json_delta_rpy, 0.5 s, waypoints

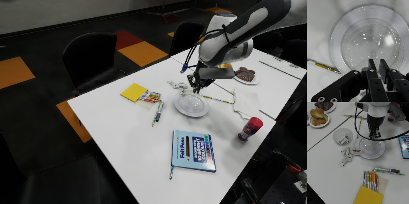R 597 -24 100, 0 1 -100, 50 87 1, 15. Camera 256 525 603, 54 -45 -71, -57 -82 9

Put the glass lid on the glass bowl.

{"arm": {"position": {"x": 35.8, "y": -56.5, "z": 41.3}, "rotation": {"roll": -0.8, "pitch": 0.4, "yaw": 0.0}, "grip": 0.00}}
